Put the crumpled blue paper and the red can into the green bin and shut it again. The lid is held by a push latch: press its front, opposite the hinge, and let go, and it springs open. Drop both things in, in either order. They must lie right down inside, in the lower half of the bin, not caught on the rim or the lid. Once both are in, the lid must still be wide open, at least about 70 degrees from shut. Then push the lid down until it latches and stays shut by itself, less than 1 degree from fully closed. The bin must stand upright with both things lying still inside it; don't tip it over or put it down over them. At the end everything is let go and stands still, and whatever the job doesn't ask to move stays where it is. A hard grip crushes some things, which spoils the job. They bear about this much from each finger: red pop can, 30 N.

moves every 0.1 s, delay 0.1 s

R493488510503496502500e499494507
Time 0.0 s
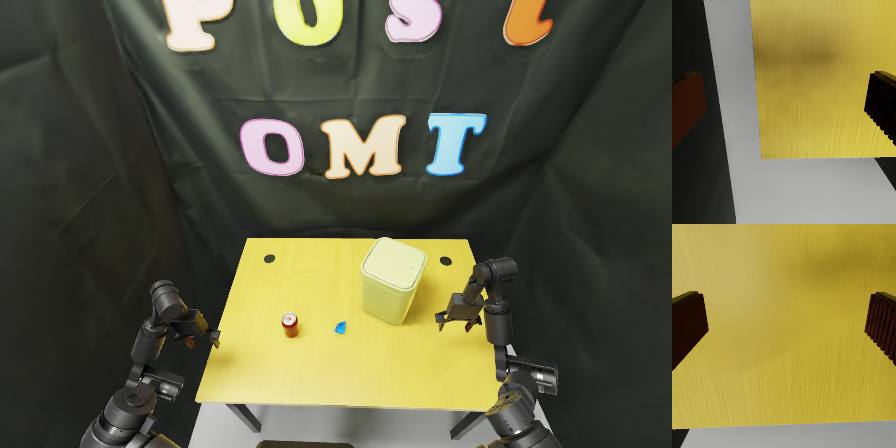C545 R601775379502600502600498493087e623743332 L373777368502600497600498496088e345748330

R474456532511484508500e495479523 L503499501
R454414553521471513500e492459539 L504499501
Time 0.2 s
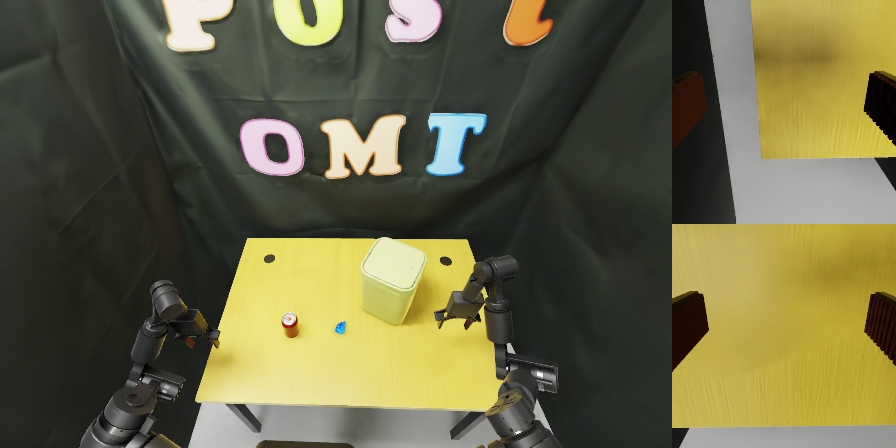C545 R596767386497600509600503504087e622738336 L373777368502600497600498496087e345748330

R443381557529464515500e490442546 L503500501
R444366544532462513500e491435541 L502500501
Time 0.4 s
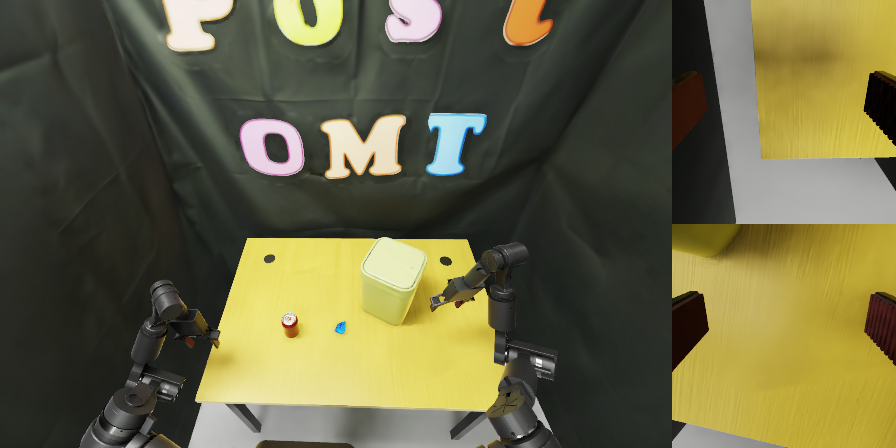C545 R588750395486597522596508525087e621731343 L373777368502600497600498496087e345748330

R455377524530468509500e493441531 L502500501
R473416509520480506500e496460518
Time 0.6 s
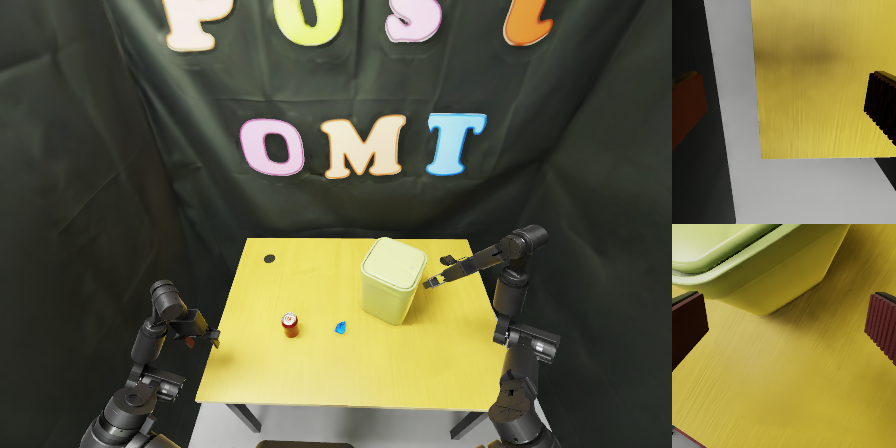C545 R577722404471588538585506552087e620718350 L373777368502600497600498496087e345748330

R490466501508493503500e498484506
R498495500
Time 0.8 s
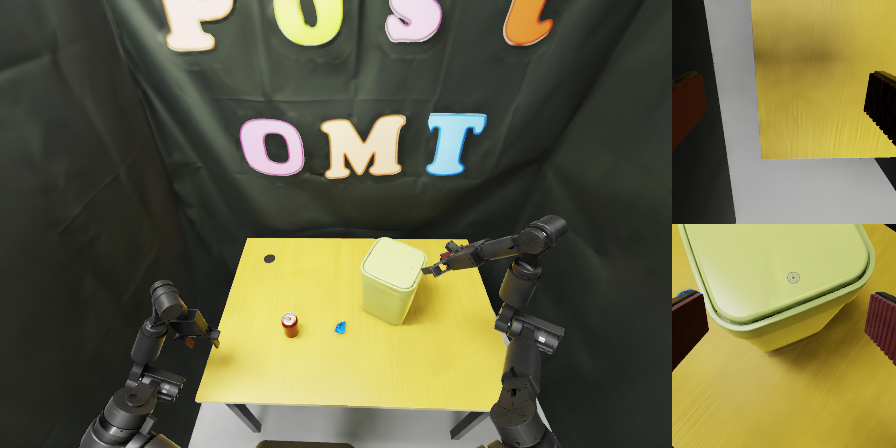C545 R573707406463581545579502562087e620711354 L373777368502600497600498496087e345748330

R499502500
R499503499
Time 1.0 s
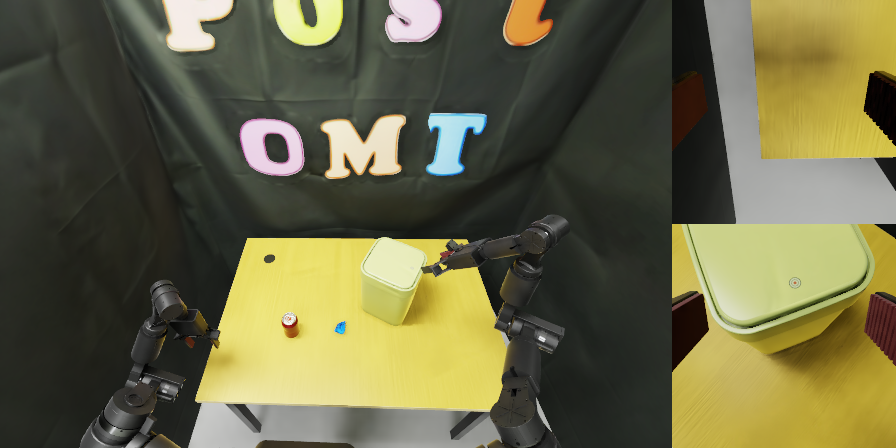C545 R573706406462581545578502562087e620710354 L373777368502600497600498496087e345748330

R499502499
R499502499
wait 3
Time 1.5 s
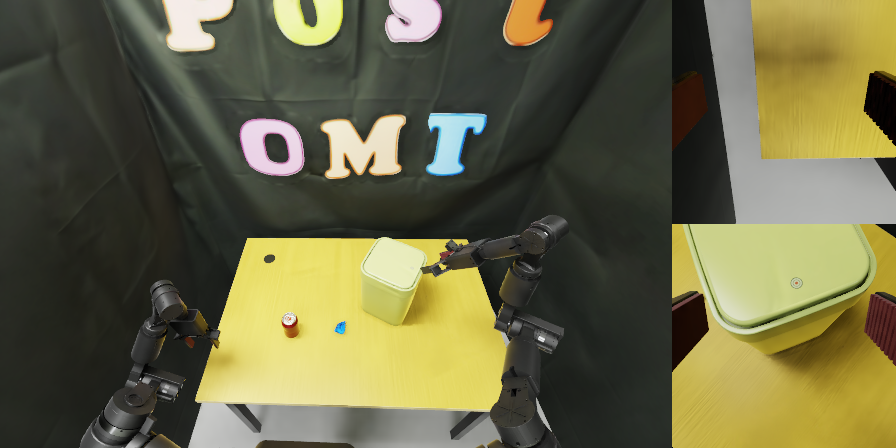C545 R572707405462581545578502562087e619711354 L373777368502600497600498496087e345748330

hold
R494511510498500499500e497503500
R481539531494499495500e489512498
R474565544492499491500e483518497
